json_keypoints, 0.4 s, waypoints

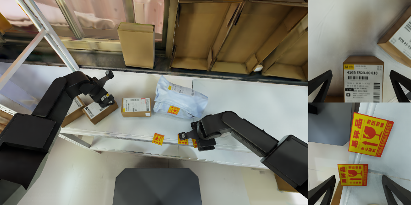R 385 -181 18, -1 1 -100, 99 14 -1, 77. L 577 252 88, 23 -25 -94, -74 -67 0, 99. Base. Camera 218 24 651, 50 0 -87, -1 -100 0
{"right": {"points": [386.0, -182.4, 137.7, 336.8, -188.0, 18.0, 433.4, -174.8, 17.4]}, "left": {"points": [549.9, 281.4, 201.0, 532.8, 211.7, 87.7, 621.6, 291.5, 88.2]}, "base": [0.0, 0.0, 0.000]}

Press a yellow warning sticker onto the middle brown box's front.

{"right": {"points": [383.7, -182.9, 131.6, 333.5, -188.8, 12.4, 429.7, -176.4, 10.7]}, "left": {"points": [546.7, 284.3, 156.7, 528.8, 215.1, 43.4, 617.5, 295.0, 43.4]}, "base": [-0.2, 0.1, 0.000]}
